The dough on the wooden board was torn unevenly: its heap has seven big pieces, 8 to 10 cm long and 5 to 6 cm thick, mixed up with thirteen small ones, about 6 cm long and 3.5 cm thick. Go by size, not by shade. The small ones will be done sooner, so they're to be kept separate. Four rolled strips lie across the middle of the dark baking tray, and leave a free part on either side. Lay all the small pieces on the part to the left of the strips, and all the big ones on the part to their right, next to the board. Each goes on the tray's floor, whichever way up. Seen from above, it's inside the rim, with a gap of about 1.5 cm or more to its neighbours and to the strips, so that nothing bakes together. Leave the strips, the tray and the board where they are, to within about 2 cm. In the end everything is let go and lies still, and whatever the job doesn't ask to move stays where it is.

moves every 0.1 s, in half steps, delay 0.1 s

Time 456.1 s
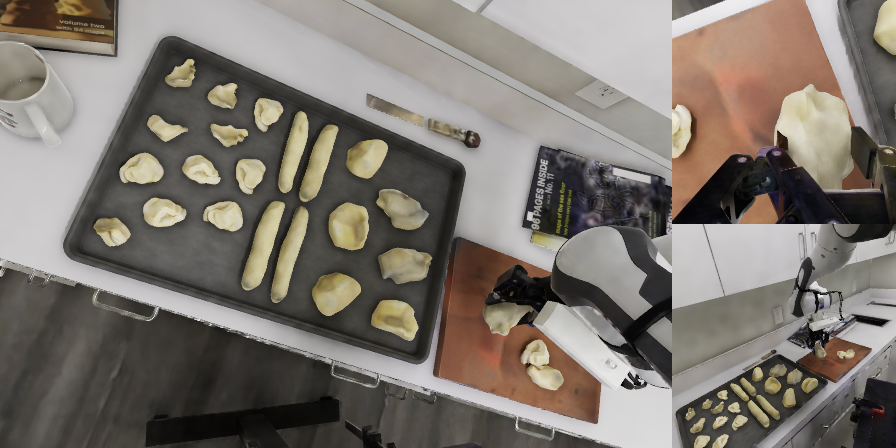C568 R619656261492599486416501555051e564520195

R482524584498438489490
R481524586497438491490
R478524587496440492490
R478522587493440493490
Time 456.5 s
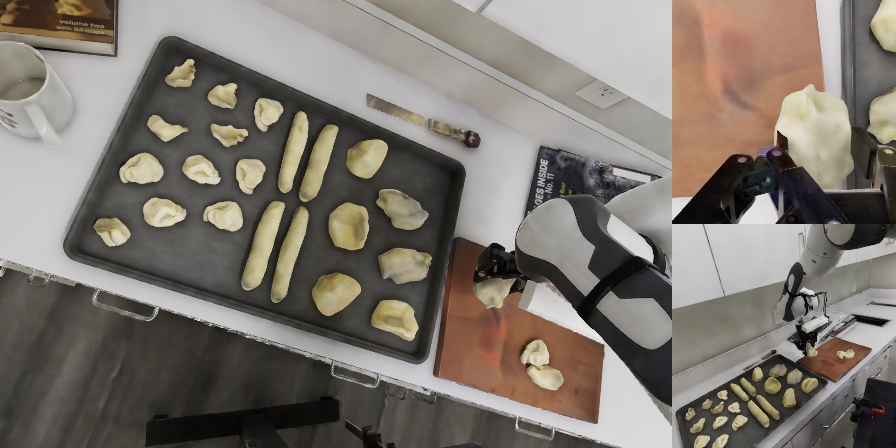C568 R615656272502599484405506529051e561523199

R478522584492440494490
R476522583489438495490
R475522584488438497490
R472522585486440496490
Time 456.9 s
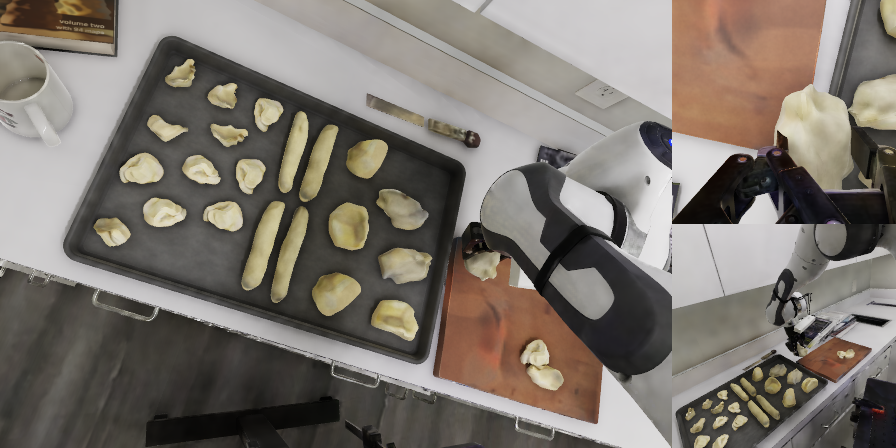C568 R611655283510598482401511501051e559527204

R472524585485440497490
R471524587483440496490
R471526587482440498490
R470526588479440498490
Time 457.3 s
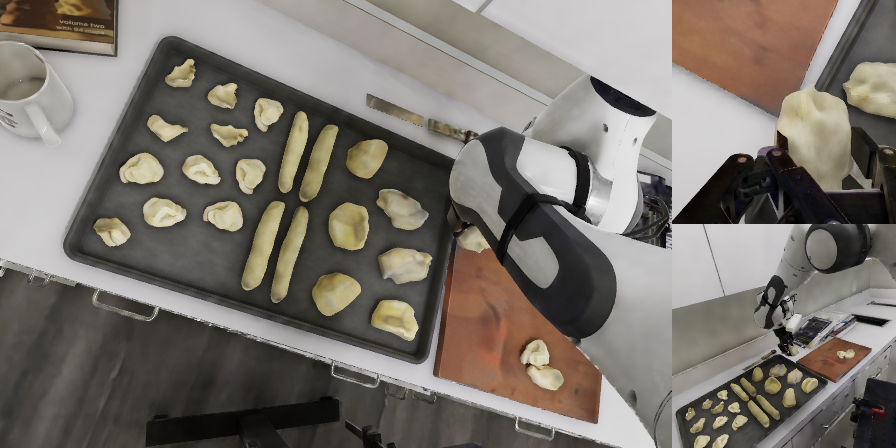C568 R606655294519596479404513474051e557533209

R470528588479440498490
R469528590478442500490
R467532589478442500490
R470538588476442501490
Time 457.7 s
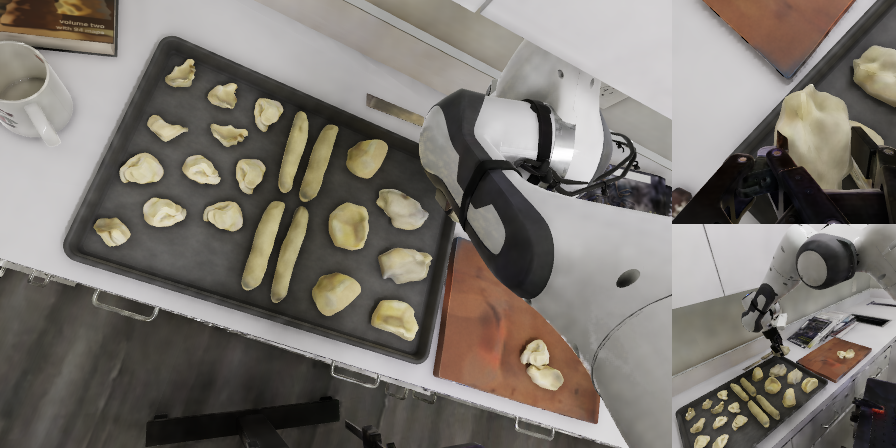C568 R602654305527593476415511448051e555541215

R471546587476442501490
R478562579476444501490
R486576572476448503490
R500592550481458504490
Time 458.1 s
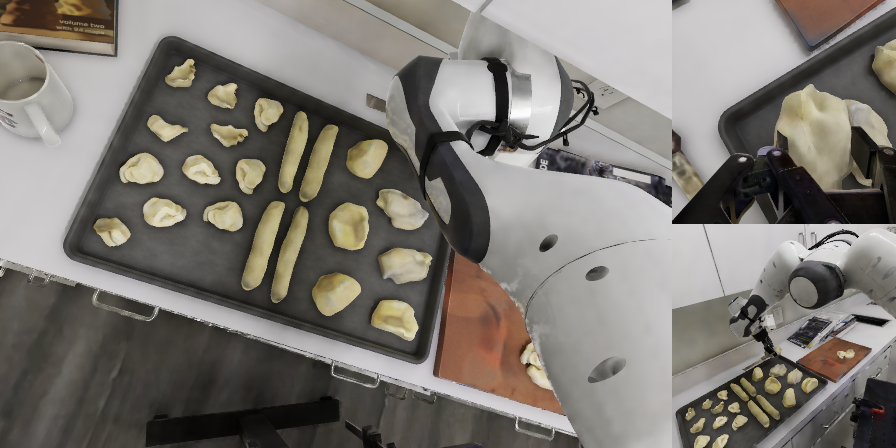C568 R598656315535590474431506428051e554552221

R508598534485470504490
R516594520488478507490
R510574514493484507490
R508562510494488508490
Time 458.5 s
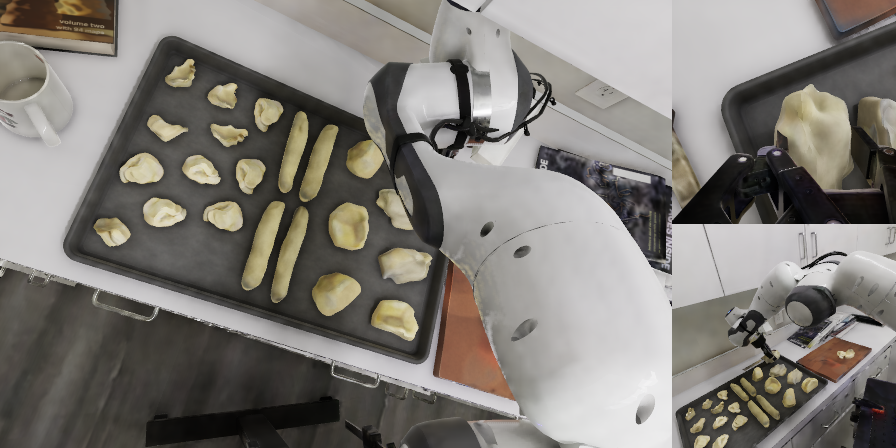C568 R601666317539588472438503421051e554562225

R502554508497490508490
R500552507497490508490
R498552506499490509490
R498554506499490509490
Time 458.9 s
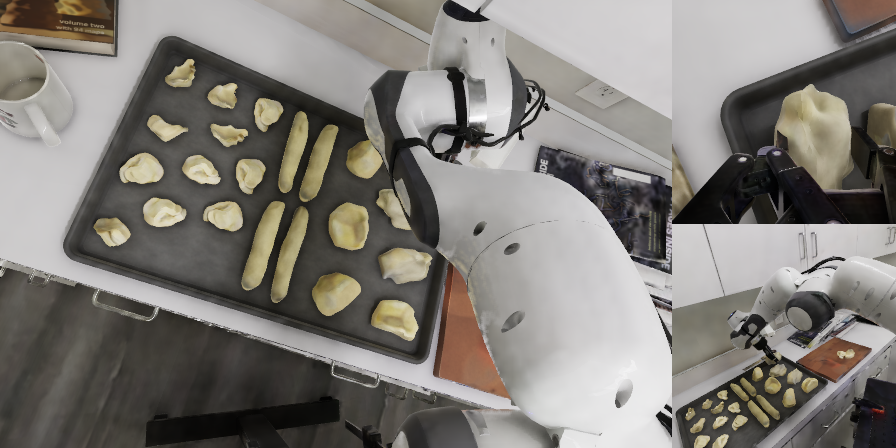C568 R602668316539587471438502421051e555564226

R497554508499490509490
R497556508501490510490
R497554508502490508490
R496550509502490508490
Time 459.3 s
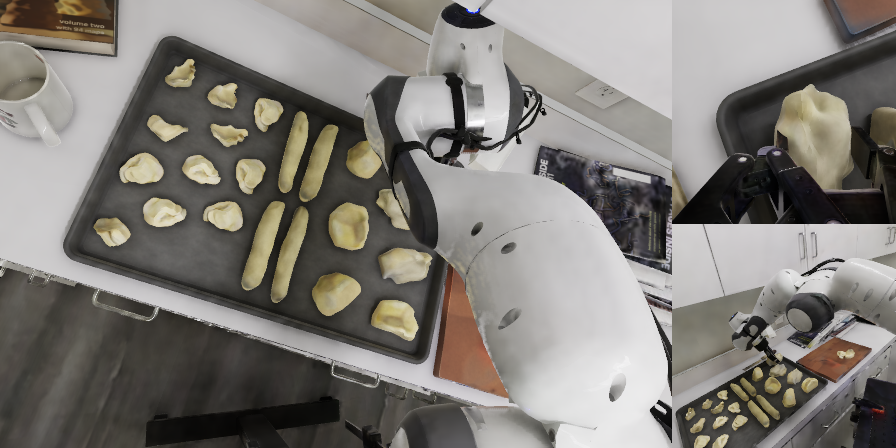C568 R603671316539587471438502421051e556565226

R494544508502490508490
R492540509499490509490
R490538508499492509490
R490538508499492509515
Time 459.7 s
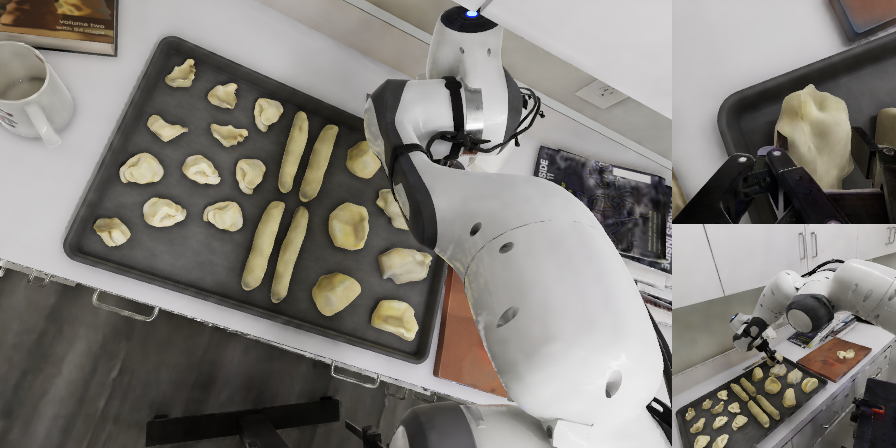C568 R604671316539587471439502421051e556566226

R490538508499492509515
R493534507500492507515
R496526509501494506508
R497516505
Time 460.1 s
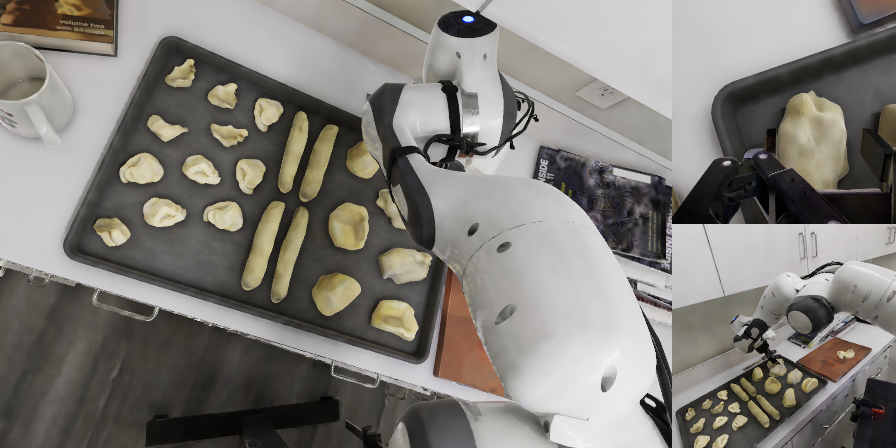C568 R603675316538588472442500419066e557568227

R497508505
R496502502
R497498501
hold
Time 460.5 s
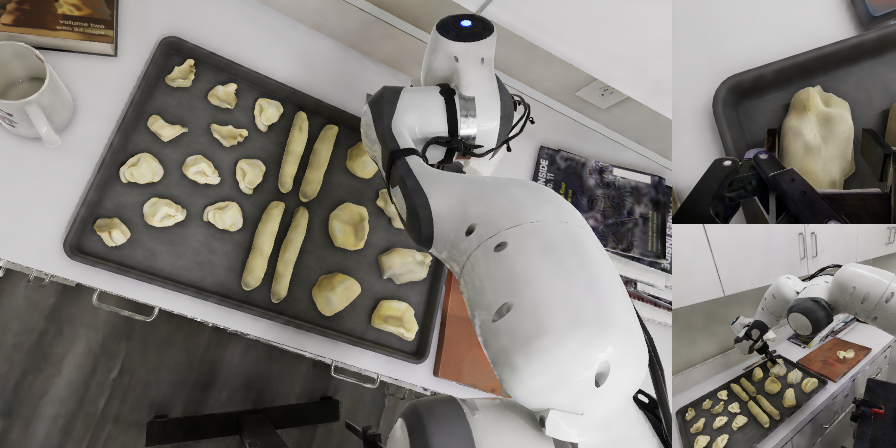C568 R603676317538589473442500418065e557569227

R497500498
R498500496
hold
hold
hold
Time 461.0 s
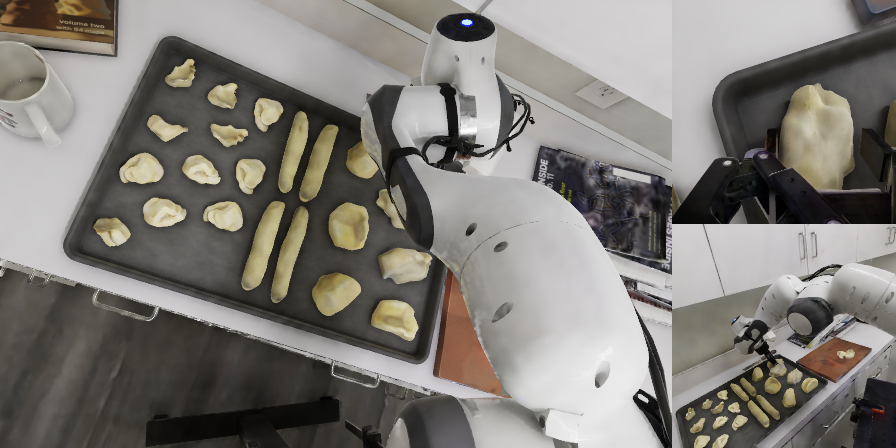C568 R602677317537589473442499419065e557569227

hold
hold
hold
hold
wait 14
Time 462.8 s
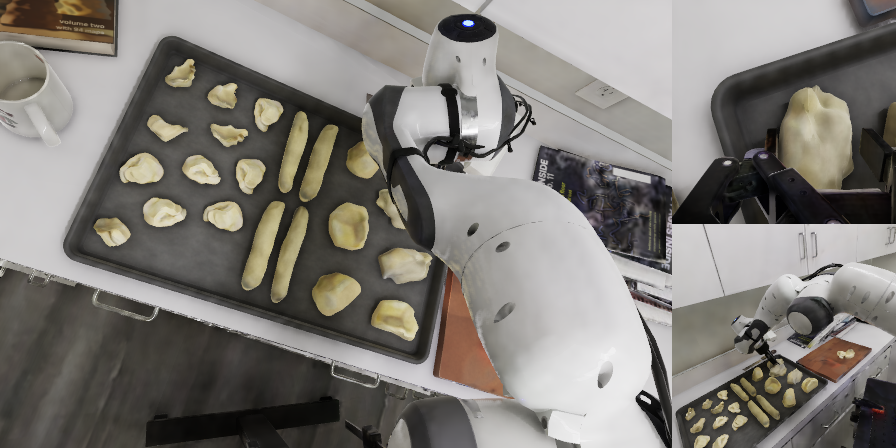C568 R603676317537589473442499419065e557568227

hold
R492488504
R487474508
R478448514
R472426517500502500500
R484412494506516499500
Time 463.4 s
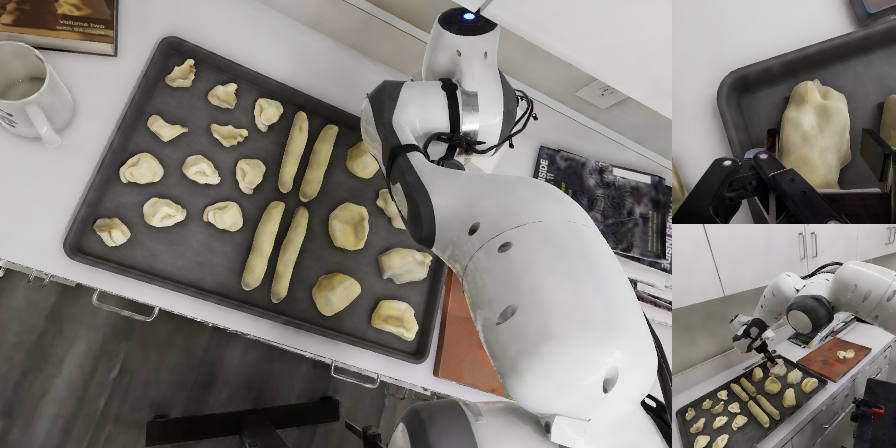C568 R600672319537589475443500418065e556565226

R500408471513528499500
R524428439521540497500
R538450417526546498500
R528474425520536499500
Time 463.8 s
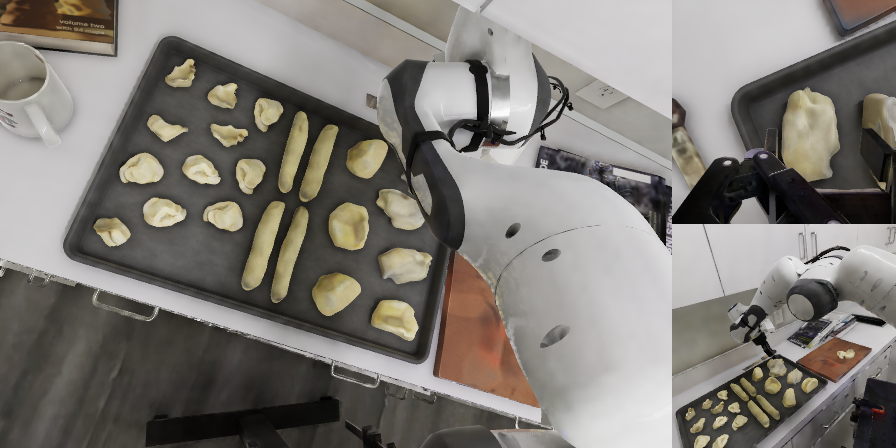C568 R603660316535591478432508427065e556554222

R527488420522536500508
R527496417524536499508
R518498433520530499506
R522496428523532498500
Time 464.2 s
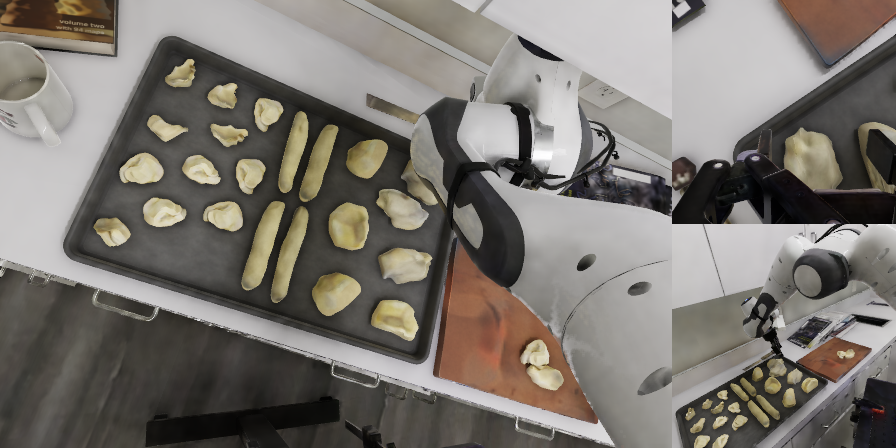C568 R609659306531593483422515439073e556542216

R525492426527536499500
R517492442522530500500
R524490435522532503500
R527488434525536502500
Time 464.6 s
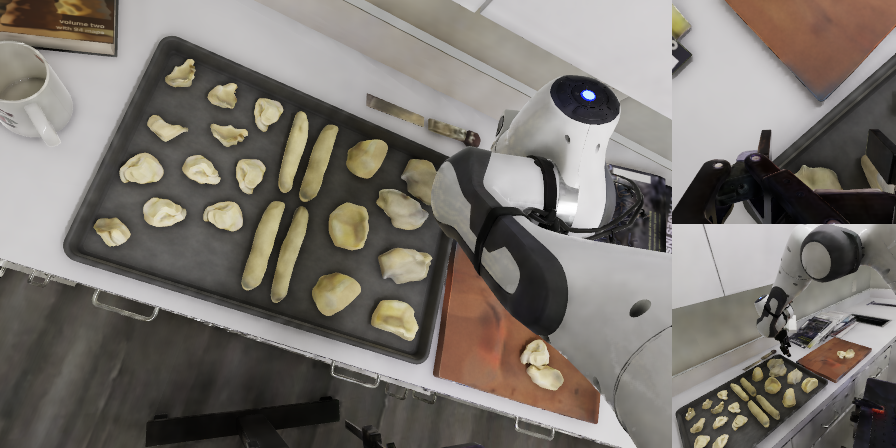C568 R614659296529595489414521453073e557534210

R523488448521530502500
R529488442519534503500
R533488440520538506500
R528490454516532506500
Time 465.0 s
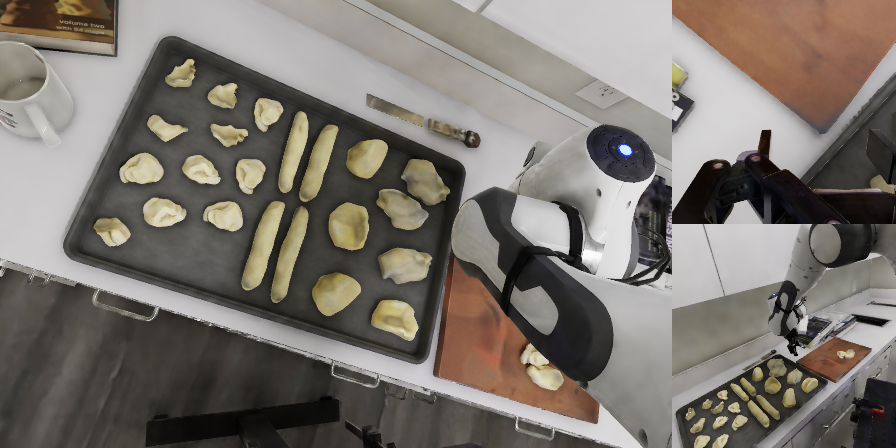C568 R620658287526596494408523470073e559528204

R537490448516536506500
R541488446517540507500
R532490459516534506500
R537488452514536507500
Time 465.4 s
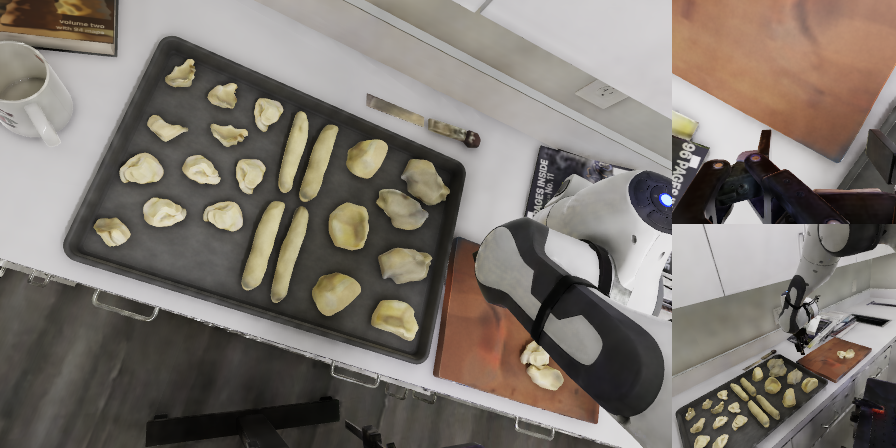C568 R626658277522597497403522488073e562524200

R542488448516538508500
R534488460514532507500
R542488456512536508500
R545486451513540509500
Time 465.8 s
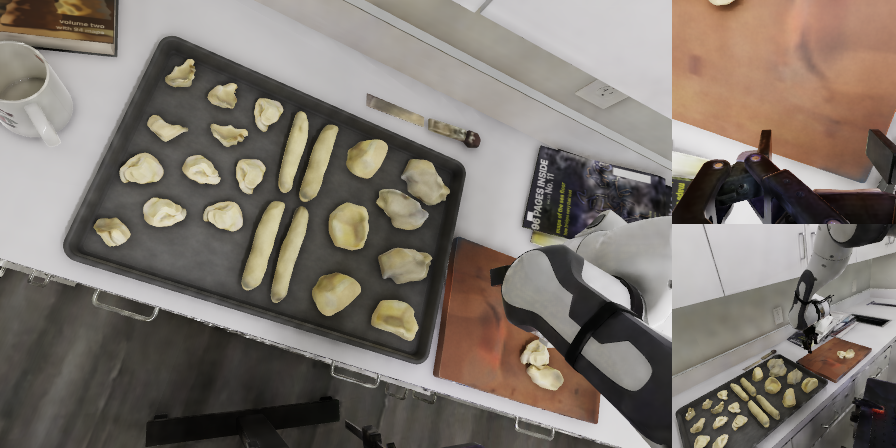C568 R632658269518598499402518505073e565521196

R536488464510532507500
R544488459506536509500
R549486456505542511500
R537488469503534509500
